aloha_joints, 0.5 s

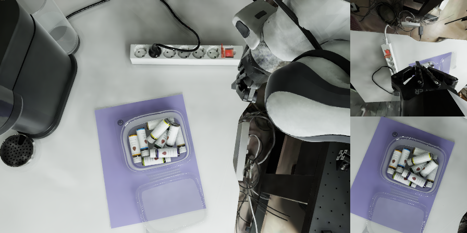R joints -8 3 -15 -142 19 148 -49, 463 -175 178, 13 10 -99, -18 98 8, 0. Camera 537 54 798, 6 -19 -98, -95 -31 0
[-0.140, 0.053, -0.256, -2.476, 0.327, 2.583, -0.855, 0.00]

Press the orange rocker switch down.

[-0.233, 0.239, -0.245, -2.367, 0.530, 2.666, -1.172, 0.00]
